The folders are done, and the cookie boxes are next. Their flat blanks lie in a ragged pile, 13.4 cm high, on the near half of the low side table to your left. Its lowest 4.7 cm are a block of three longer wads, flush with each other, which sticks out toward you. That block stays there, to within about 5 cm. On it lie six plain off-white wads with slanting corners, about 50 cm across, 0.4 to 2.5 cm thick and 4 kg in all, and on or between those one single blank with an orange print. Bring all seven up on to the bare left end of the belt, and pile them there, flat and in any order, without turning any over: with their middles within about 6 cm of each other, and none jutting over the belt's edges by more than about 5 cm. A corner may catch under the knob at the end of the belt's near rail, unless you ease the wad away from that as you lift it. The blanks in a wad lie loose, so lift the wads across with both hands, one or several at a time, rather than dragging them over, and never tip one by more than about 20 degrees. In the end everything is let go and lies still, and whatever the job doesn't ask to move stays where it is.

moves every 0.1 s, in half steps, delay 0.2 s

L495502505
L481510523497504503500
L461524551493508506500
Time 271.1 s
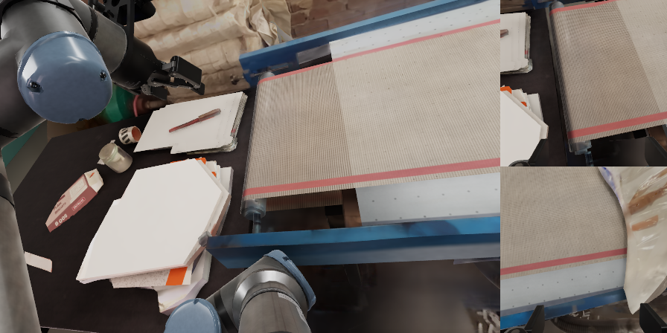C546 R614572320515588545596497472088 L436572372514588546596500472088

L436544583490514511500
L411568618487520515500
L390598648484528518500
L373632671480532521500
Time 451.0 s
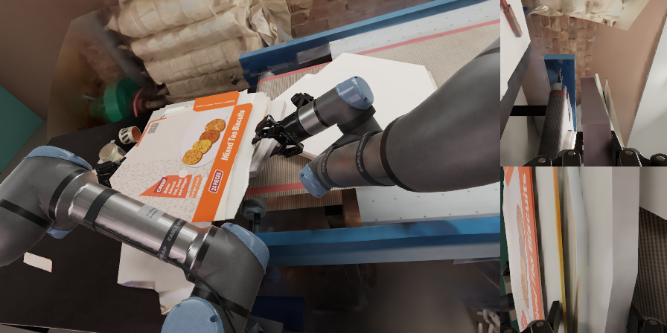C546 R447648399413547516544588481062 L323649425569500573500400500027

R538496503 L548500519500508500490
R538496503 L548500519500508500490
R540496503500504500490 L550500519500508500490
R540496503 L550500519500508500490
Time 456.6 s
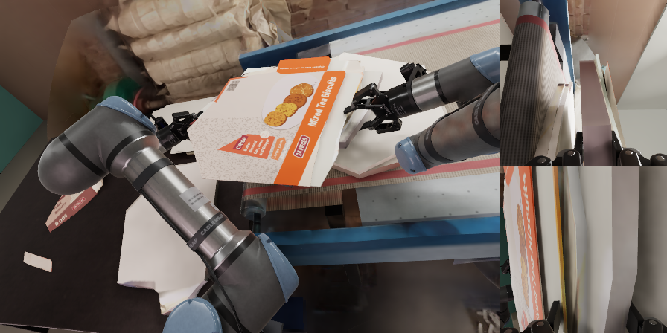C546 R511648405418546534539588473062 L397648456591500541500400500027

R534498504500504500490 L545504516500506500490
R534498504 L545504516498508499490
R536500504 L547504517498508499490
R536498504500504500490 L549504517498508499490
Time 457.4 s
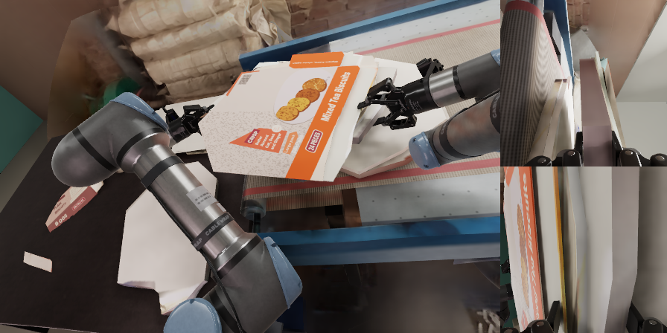C546 R520648406419546537538588471062 L407648460593500536500400500027

R534498504500504500490 L545502516500506500490
R534498504 L545502516500506500490
R536498504 L547502517500506500490
R536500504500504500490 L549504517500508500490
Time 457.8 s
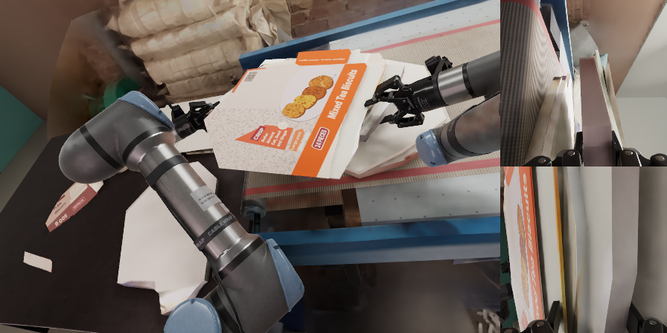C546 R525648406420546538537588471062 L412648462594500533500400500027

R538500503 L549504517500508500490
R538500503500504500490 L549504517500508500490
R538498503 L549504517500508500490
R536498504 L547504517500508500490
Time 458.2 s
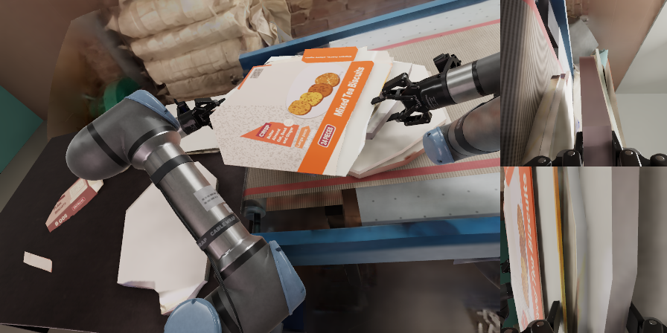C546 R529648406421546539537588470062 L418648464595500530500400500027

R536498504500504500490 L547504517500506500490
R536498504 L547504517500506500490
R536498506 L547502517500506500490
R536498506500504500490 L549502517500508500490
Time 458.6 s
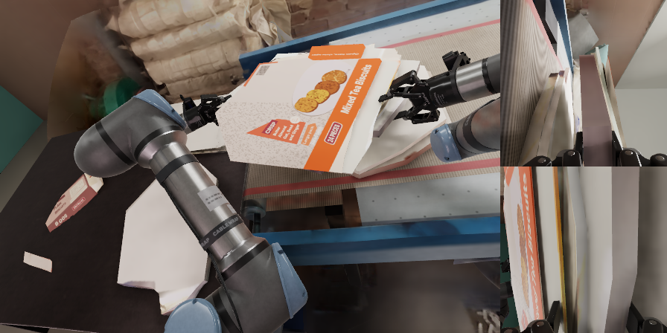C546 R533648407421546540536588470062 L423648466596500527500400500027

R538498505 L549502517498508500490
R538498505500504500490 L549502517498508500490
R538498505 L549504517498508500490
R534498504500504500490 L545504516500506500490
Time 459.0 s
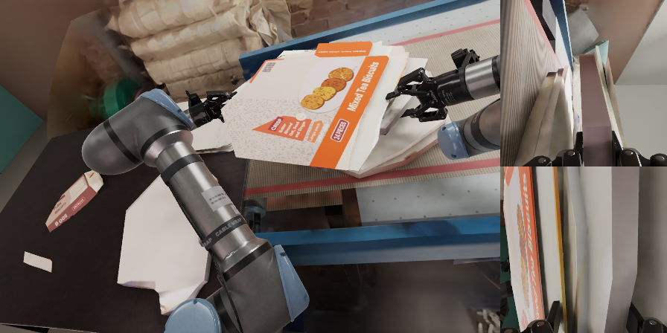C546 R538648407422546541536588469062 L428648469597500525500400500027

R532498505 L545504516500506500490
R532498507502504500490 L545504516
R534498506 L547504517500506500490
R536498506502504500490 L547504517500508500490
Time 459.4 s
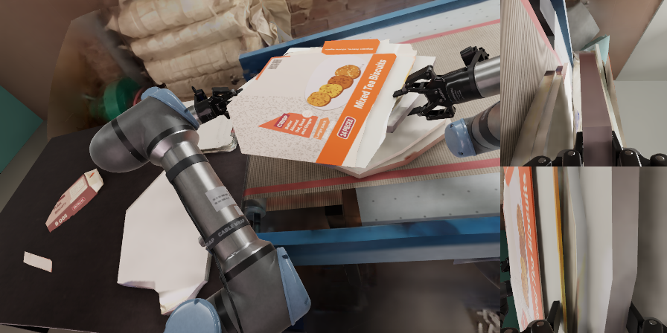C546 R542648408422546543535588468062 L434648471598500522500400500027

R536498506 L549504517500508500490
R536498506500504500490 L549504517500508500490
R536498506 L549504517500508500490
R536498506 L547504517500506500490
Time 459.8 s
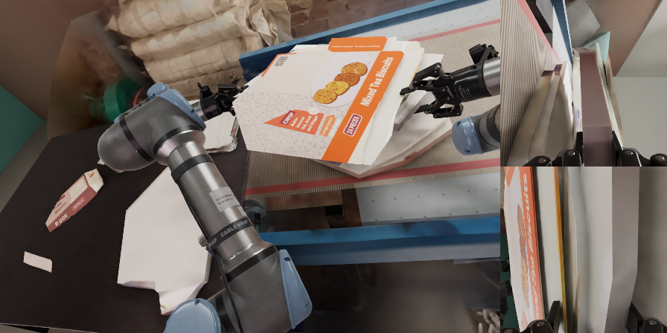C546 R547648408423546544535588468062 L439648473598500519500400500027

R534502506500504500490 L547506515500506500490
R532504507 L543508514500506500490
R530508505 L540512513
R526510506 L536514512500506500490
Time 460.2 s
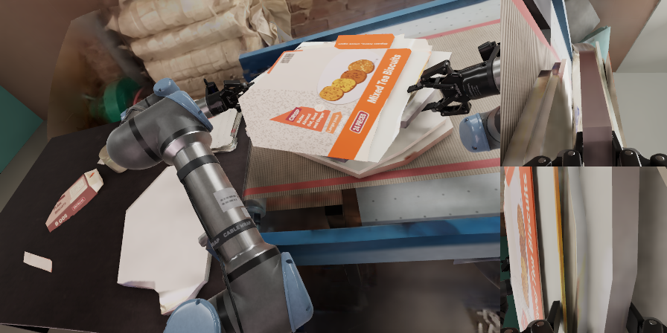C546 R551648409424546545535588468062 L445648475599500517500400500027

R524512505 L534514512
R522510505500502500490 L531512511
R519510504 L529512509500504500490
R517508504 L527510508
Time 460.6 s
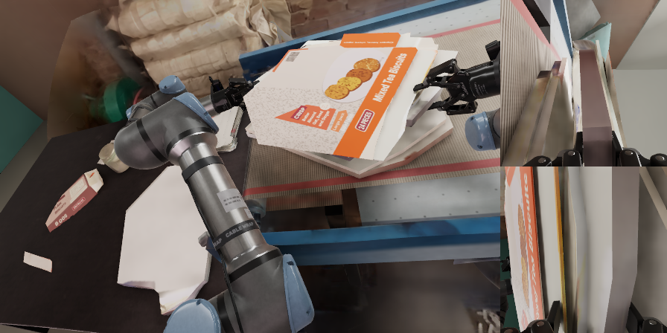C546 R555649409424546546534588468061 L449649476599500515500400500027

R515508503 L524510506
R515508503 L522510507500504500490
R511508503 L520510505
R509508502 L517510504
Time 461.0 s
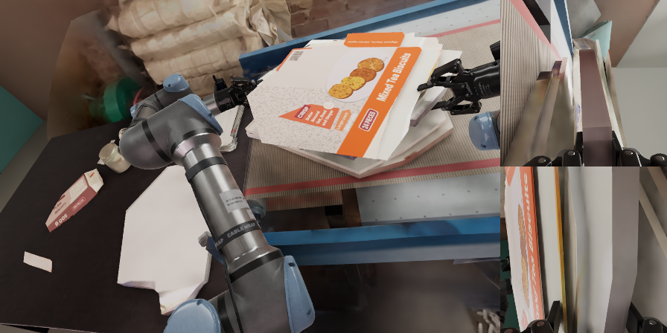C546 R557650409425546547534588467061 L452650477599500513500400500027

R509508502500502500490 L515510503
R507508502 L513510503
R507508502 L513510503
R507508502 L511510503
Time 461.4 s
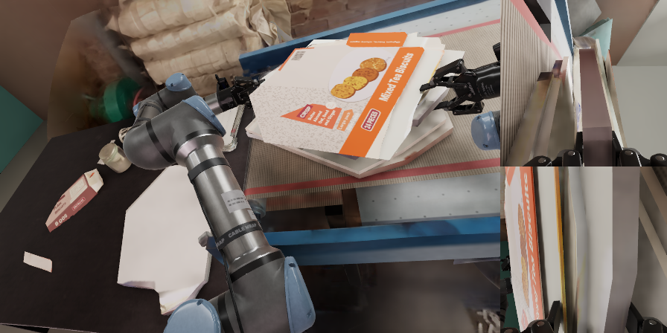C546 R558651409425546547534588467061 L453651478599500512500400500027

R504508501 L511510502
R504508501 L511510502500502500490
R504508501 L511510502
R504508501 L511510502
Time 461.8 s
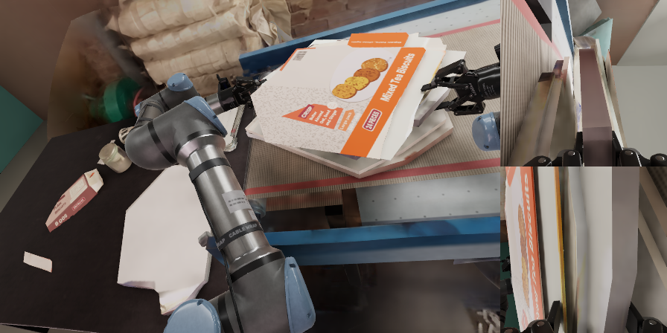C546 R559651410425546547534588467061 L454652479599500512500400500027

R504508501 L511508502
R504508501 L509508502
R505508503 L509508502
R505508503 L509508502500502500490
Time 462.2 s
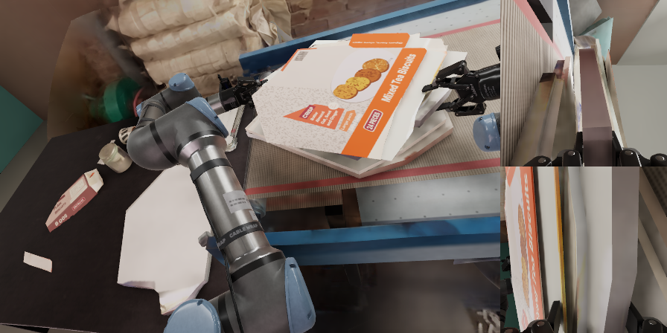C546 R560652410425546548534588467061 L455653479599500512500400500027

R505508503 L509508502
R503508503 L509508502
R502506501 L506508501
R500504502 L506506501
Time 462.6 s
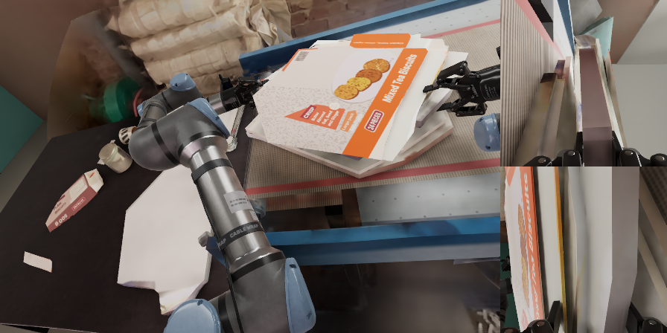C546 R560653410425546548534588467061 L456653479599500511500400500027

L504506499
L504504499
L504504499
L504504499
L504504499
L504502499
L504502499
hold
R498500492 L502502491
R496500484 L501502485
R496500483 L498500482
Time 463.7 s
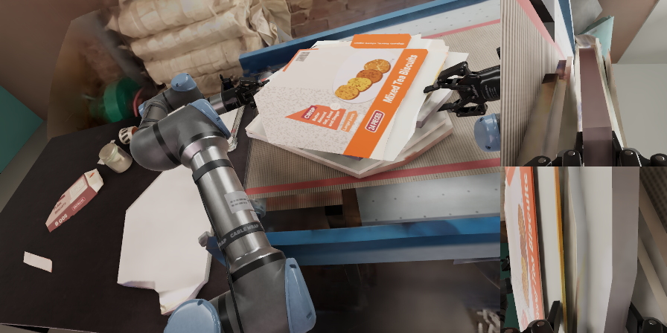C546 R561654410425546548534588467061 L456654479599500511500400500027

R493500481 L495496481
R491496490500500500514 L494494485
R487494497500500500511 L495494489499502502490
R495492495500500500515 L496496493
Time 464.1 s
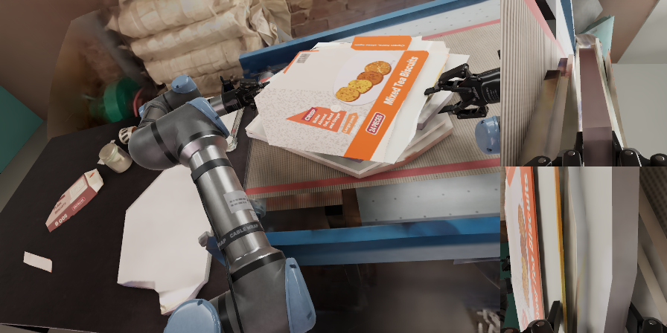C546 R561654408425546547534588467061 L456655478599500511500400500027

R504492493500500500515 L499498496499502506490
R514492488500500500515 L501500498500502508490
R523492484500500500505 L500502500500500510490
R530492480500502500505 L500504500499500513490
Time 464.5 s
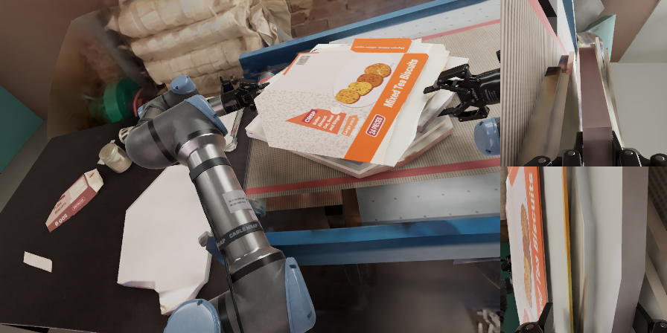C546 R560654408425547547534588467074 L456655477599501510501400501027

R532492478 L500504500499500513490
R532484480500500500510 L502504500498500519516
R532482478500500500510 L506502501497500523516
R528472481500500500508 L506502501498500525531
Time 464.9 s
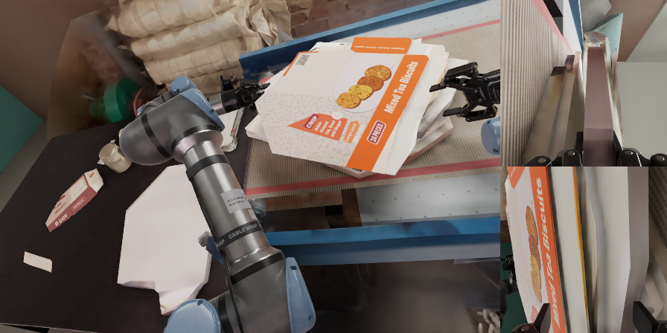C546 R563653406425546548534588467079 L456656477599506510506400501027

R525466484500500500507 L508502500498498527531
R521460485 L508502500498498525526
R516468488 L506500501499498521515
R512464489 L502500501498498519515
